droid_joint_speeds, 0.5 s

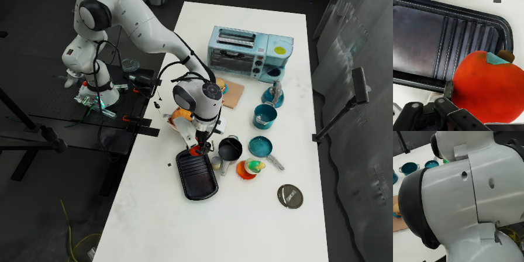R joints -10 27 -19 -103 2 124 -65, 548 -304 149, -14 -7 -99, -60 80 3, 78. Camera 623 -842 1112, -8 54 -84, 99 15 1

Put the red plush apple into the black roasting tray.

[-0.20, 0.33, 0.03, 0.32, 0.08, 0.01, -0.19, 0.57]
